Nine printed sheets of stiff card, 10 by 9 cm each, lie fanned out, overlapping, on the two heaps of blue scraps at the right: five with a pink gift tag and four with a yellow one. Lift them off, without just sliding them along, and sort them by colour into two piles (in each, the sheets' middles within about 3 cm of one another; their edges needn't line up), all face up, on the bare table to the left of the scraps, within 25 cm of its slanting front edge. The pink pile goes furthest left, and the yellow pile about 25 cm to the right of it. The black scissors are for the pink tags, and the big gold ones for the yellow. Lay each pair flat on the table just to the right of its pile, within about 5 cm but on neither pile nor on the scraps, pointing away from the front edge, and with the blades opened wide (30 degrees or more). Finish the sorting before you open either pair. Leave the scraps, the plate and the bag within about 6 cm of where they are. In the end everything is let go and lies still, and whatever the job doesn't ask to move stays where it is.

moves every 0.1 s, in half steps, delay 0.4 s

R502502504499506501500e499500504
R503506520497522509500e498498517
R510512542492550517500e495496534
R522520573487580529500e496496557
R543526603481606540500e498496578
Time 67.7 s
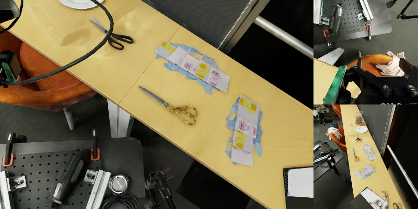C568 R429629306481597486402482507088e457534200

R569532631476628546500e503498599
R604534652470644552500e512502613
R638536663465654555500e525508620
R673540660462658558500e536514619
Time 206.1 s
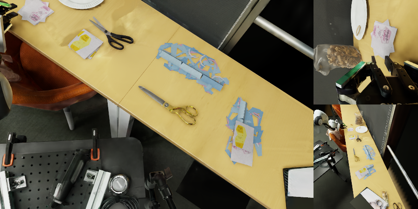C568 R397700414538544582483590460029e428602285

R520492470500508500500
R519490474500508500500
R515490475499506501500
R509494478
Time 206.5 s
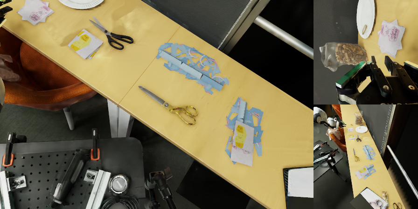C568 R396692413537543582484590460029e428594283

R508500483
R505504489
R504508496
R501508501
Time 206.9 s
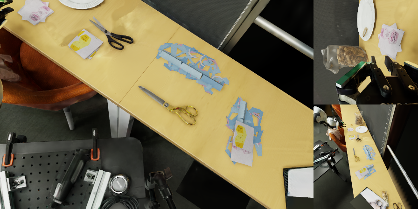C568 R398691411539542582482591462029e429592283

R500506506
R499504507
R499502507
R499502507
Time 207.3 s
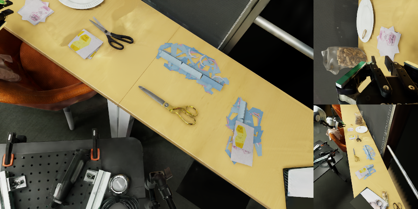C568 R399691408540543581482590461029e429590282

R497502506
R496502507
R496502507
R496504504
R496506504
R497506503
R497506503
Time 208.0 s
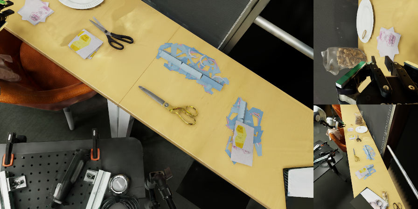C568 R399691409540543581482590461029e429590282

R497506503
R496504502
R496504502
hold
hold
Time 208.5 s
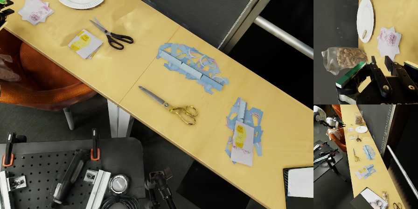C568 R399691409540543581482590461029e429590282

hold
hold
hold
R531500505499506499500e509498503
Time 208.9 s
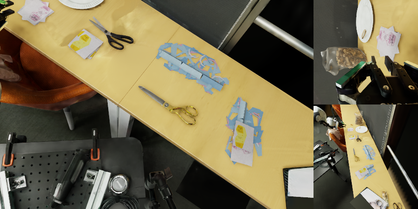C568 R399692409540543581481590461029e429591282

R622508516497520500500e537494510
R758518523494540500500e578488519
R735514518494536500500e574488518
R840522501492550503500e614478519
R740518484493536504500e584478510
R848520446492556506500e615468504
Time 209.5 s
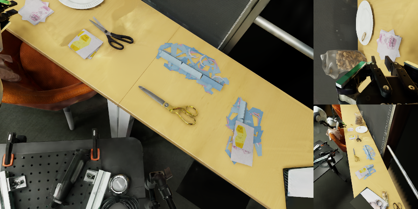C568 R410692411546544577479590462029e433591283

R750510444495542506500e582468497
R869510391495564509500e621456488
R765500406497548509500e591456484
R870500334498568511500e629446471
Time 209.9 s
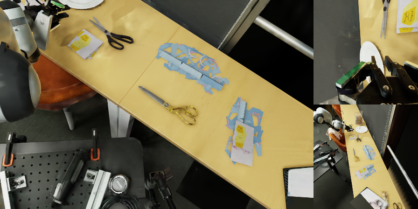C568 R451696414561546565471589464029e445591286

R759494362499550510500e593450472
R841496283500570511500e623442454
R731492327502552510500e584448461
R788492252503568511500e609444443
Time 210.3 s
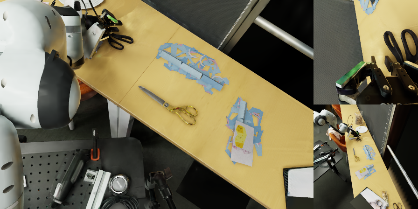C568 R501700404575549543460587471029e461590287

R688490312505550510500e572450453
R724488247505562510500e589448438
R643488313504544507500e557454452
R658486267507554507500e566452441
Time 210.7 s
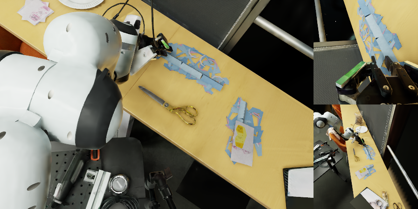C568 R555701376584553515449585486029e480587282

R641486262507554507500e563452439
R596486316506542505500e544458451
R559486358506530505500e530460459
R513486422506518503500e508466474
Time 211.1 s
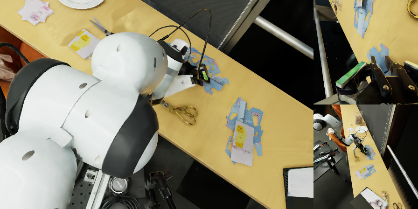C568 R587702346583555493445583502029e493584275

R489486456504510501500
R477486475503506500500
R478486477
R481486477
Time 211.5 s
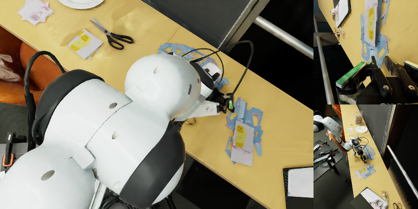C568 R603702324579557480444582512029e500583270

R482484475503506500500
R485486475
R488490478
R491496483
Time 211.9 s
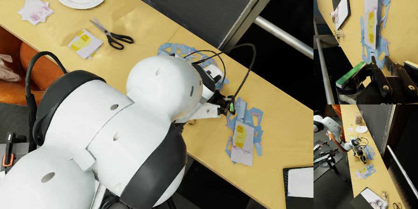C568 R603702323579558479444582514029e500582269

R495502490
R500504497
R504504501
R504502504
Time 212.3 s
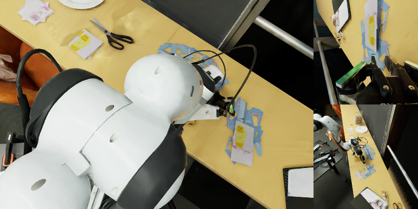C568 R601699320578558478444581516029e500579268

R506502505
R506504505
R506504505
R506504505
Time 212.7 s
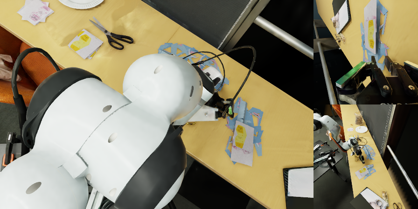C568 R600699319578558478444581516029e499578268

R506504505
R506504505
R504504504
R504506504
R503506503
R504506501
R503502500
hold
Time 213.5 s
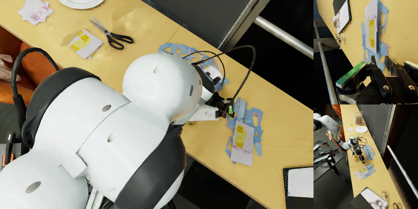C568 R601699319578558478444582516029e499578268

hold
hold
hold
R501506490
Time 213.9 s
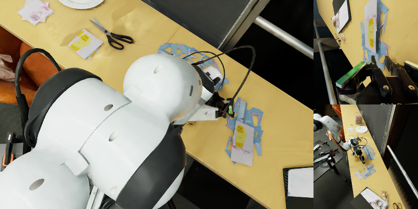C568 R601700319579558478445582516029e499579269

R504512481
R505520474
R506526470
R503528470
R503530470
R512524476
R521516481503496503500
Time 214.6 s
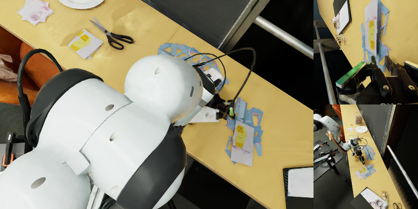C568 R602701317579557476445582516029e500580269

R528512485503496503500
R534508490503494503500
R537508496503494503500
R538508497503494503500
